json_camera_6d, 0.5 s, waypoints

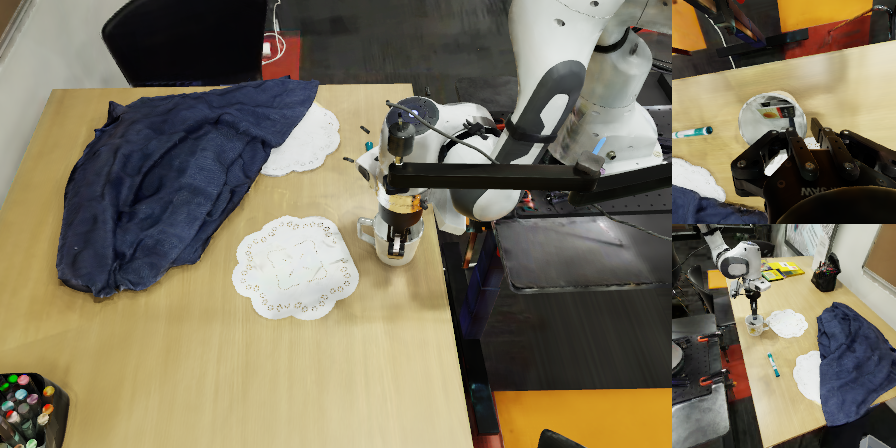R 109 41 1090, 1 55 84, -12 83 -54, 30. Camera 951, 0 -63 -78
{"arm": {"position": [0.109, 0.041, 1.090], "rotation": [0.992, 0.098, -0.077, -0.124, 0.831, -0.542], "gripper": 0.030}}

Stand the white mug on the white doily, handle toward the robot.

{"arm": {"position": [0.109, 0.042, 1.090], "rotation": [0.992, 0.097, -0.077, -0.124, 0.831, -0.543], "gripper": 0.000}}
